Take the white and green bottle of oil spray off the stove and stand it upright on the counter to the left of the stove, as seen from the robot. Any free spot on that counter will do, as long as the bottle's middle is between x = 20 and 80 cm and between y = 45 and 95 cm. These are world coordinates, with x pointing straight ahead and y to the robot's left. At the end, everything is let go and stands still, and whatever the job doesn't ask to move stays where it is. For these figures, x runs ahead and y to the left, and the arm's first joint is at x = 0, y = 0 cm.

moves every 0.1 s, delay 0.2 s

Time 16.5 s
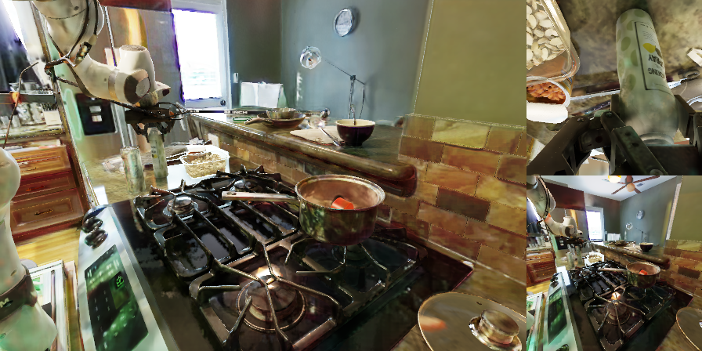C521 R400566512490589545403501476051e402462377

R500502497
R500502498
R500502499
hold
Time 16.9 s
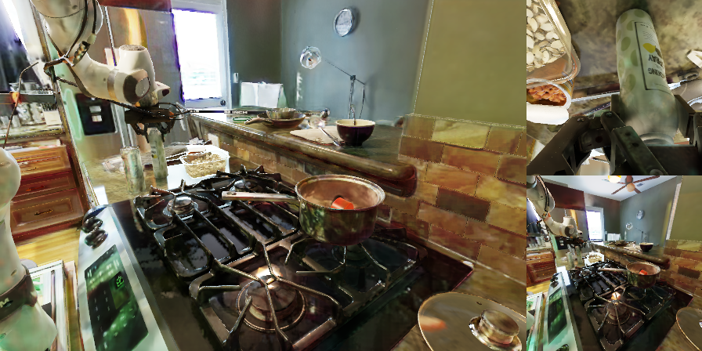C521 R400566511490589545403500477051e402462377

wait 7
R500502500500500500536
R500502500500500500536
R499502500500500500536
R500498503501500500529
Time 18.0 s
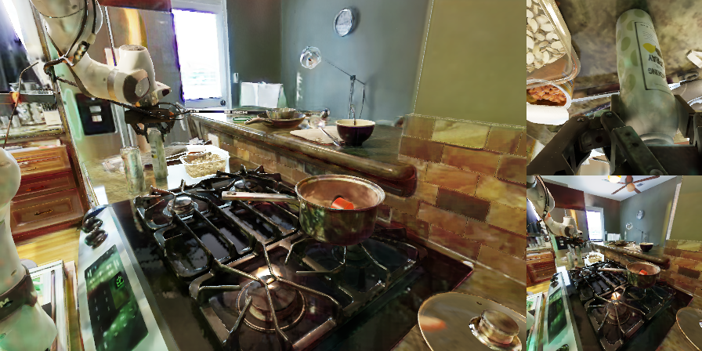C521 R400567510490589544403500477055e401462376

R500493506502500500520
R500492507502500500512
R500492507
R500493506
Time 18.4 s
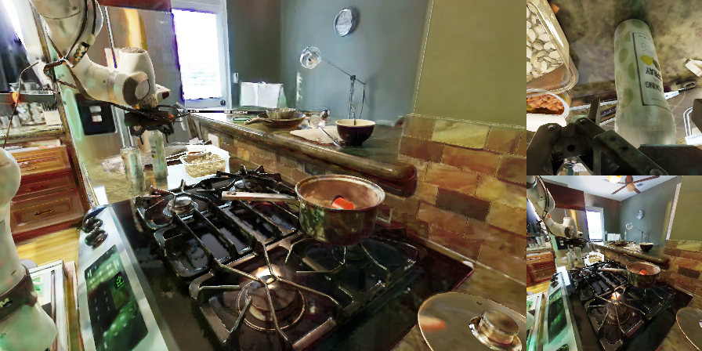C521 R400568509490590543403500477087e402462377

R499496504
R499498502
hold
hold
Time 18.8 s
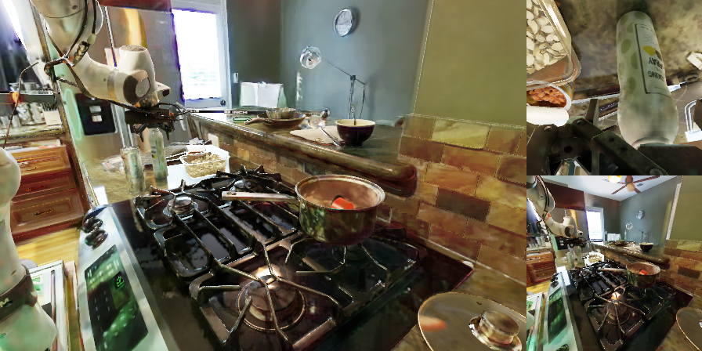C521 R401567510490589544403500477087e401462376

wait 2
R500491495
R501482491
R504464482
R506450472
R509439462
R509434454
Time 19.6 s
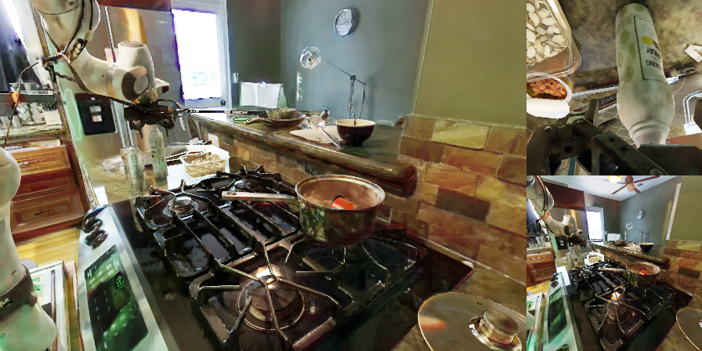C521 R401560510489588546403500477087e400460372

R507453460
R504475468
R502495478
R502506485497500500500
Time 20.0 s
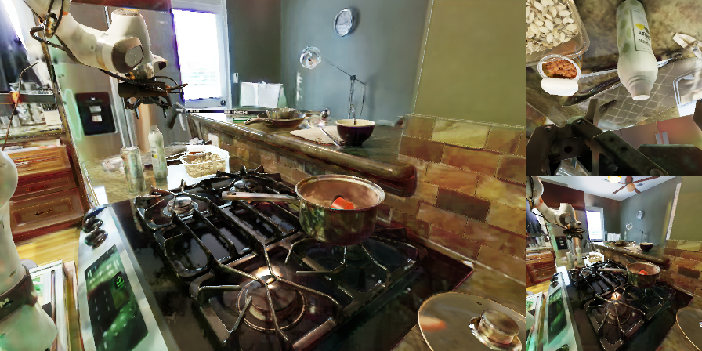C521 R402542503489588547403500477087e397455362

R503509489
R503506491
R503503493
R501500495
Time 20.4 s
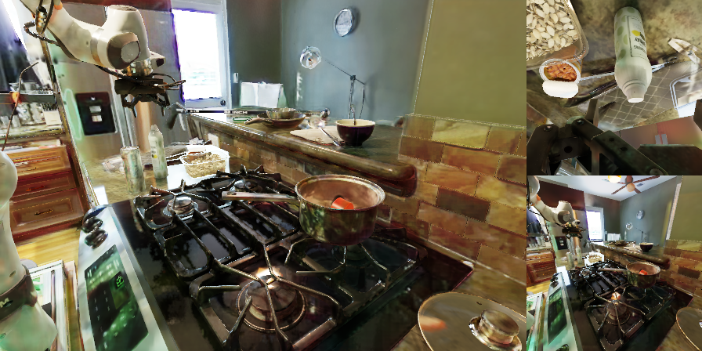C521 R403543500489589545403500477087e396454359

R500498497
R499497498
R499497498
R500498499
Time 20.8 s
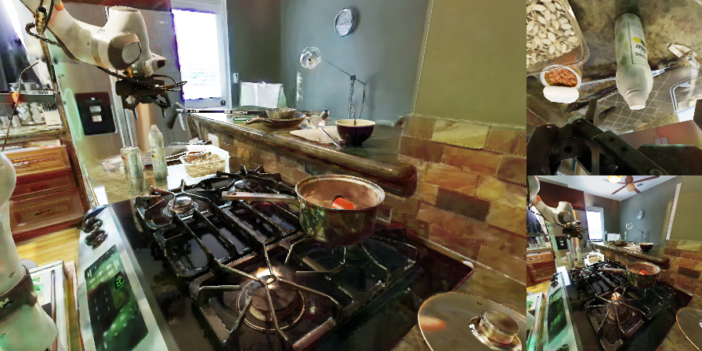C521 R403544499489589544403500477087e396454358

hold
hold
hold
hold
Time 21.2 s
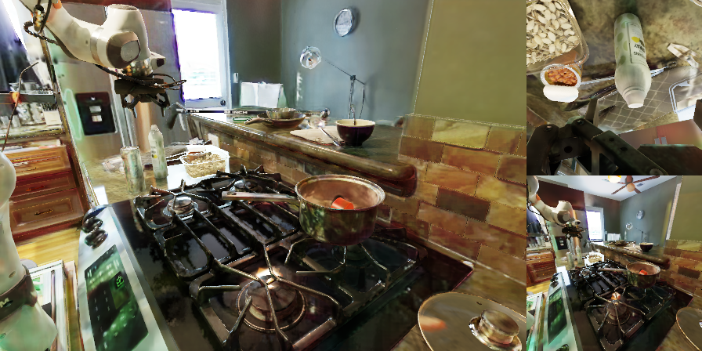C521 R403543499489589544403500477087e395454358

hold
hold
hold
hold
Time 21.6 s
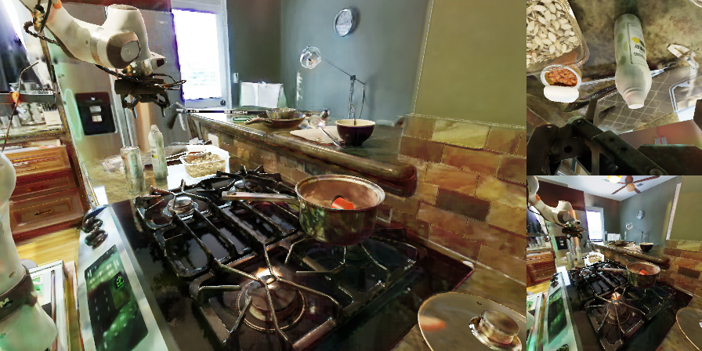C521 R403543499489589544403500477087e395454358

hold
hold
hold
hold
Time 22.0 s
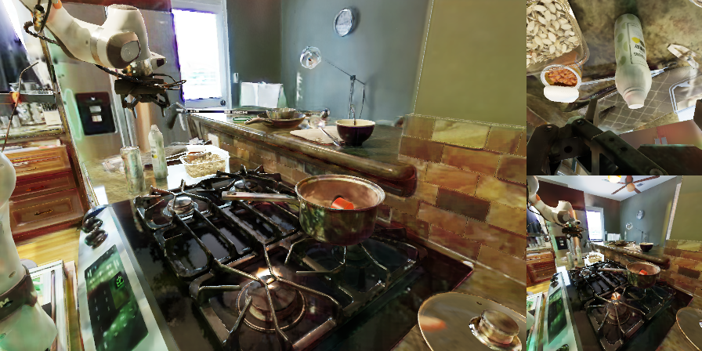C521 R403543499489589544403500477087e395454358

hold
hold
hold
hold
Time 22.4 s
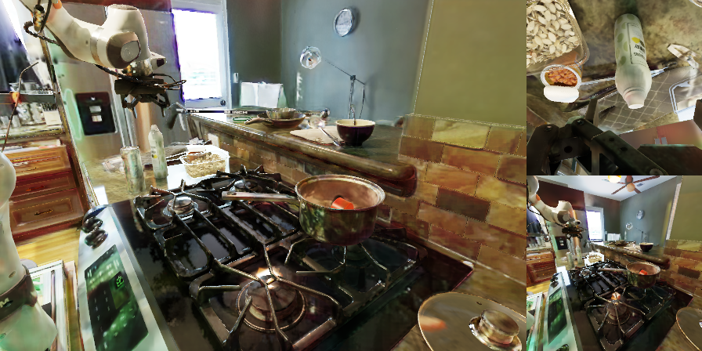C521 R403543499489589544403500477087e395454358

done
